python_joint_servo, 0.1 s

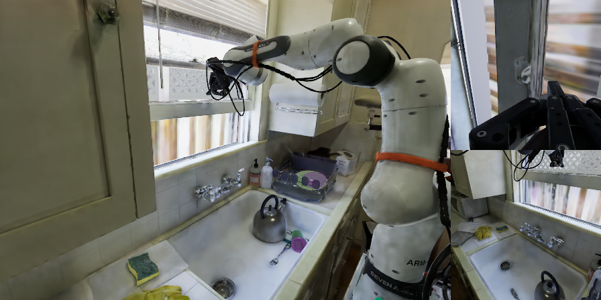R joints -25 12 18 -90 14 156 67, 805 -114 587, 81 4 -59, 58 3 81, 0. Camera 14 626 626, 65 -71 -29, -73 -68 3
arm.servo_j([-0.441, 0.215, 0.315, -1.567, 0.242, 2.722, 1.170])
arm.gripper.move(0.000)

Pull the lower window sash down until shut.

arm.servo_j([-0.415, 0.305, 0.311, -1.516, 0.207, 2.766, 1.193])
